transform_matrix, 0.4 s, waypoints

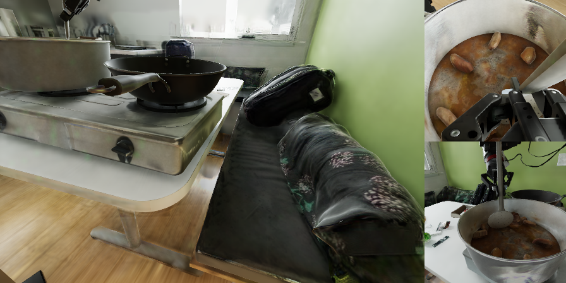R 532 353 340, -63 36 -69, 50 87 -1, 21. Camera 259 -478 287, 71 50 -50, 60 -80 5
matrix: -0.590 0.501 -0.633 0.532 0.350 0.865 0.359 0.353 0.728 -0.009 -0.686 0.340; gripper: 0.021

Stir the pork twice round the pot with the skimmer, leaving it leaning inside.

matrix: -0.585 0.480 -0.653 0.517 0.320 0.877 0.358 0.348 0.745 0.000 -0.667 0.345; gripper: 0.000
